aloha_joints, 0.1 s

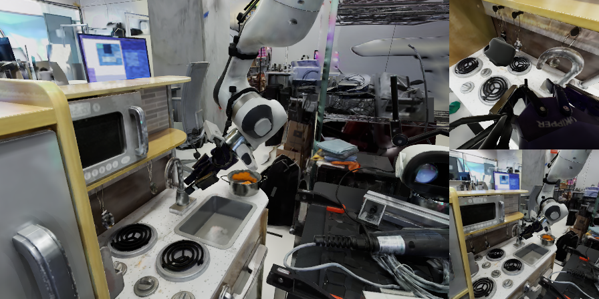R joints -5 52 -14 -103 108 133 34, 683 -99 127, 63 47 -61, 62 -78 3, 48. Camera 290 438 476, 42 -84 -34, -89 -45 0
[-0.082, 0.910, -0.243, -1.793, 1.884, 2.316, 0.593, 0.56]

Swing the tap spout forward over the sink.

[-0.055, 0.863, -0.233, -1.883, 2.181, 2.290, 0.471, 0.55]
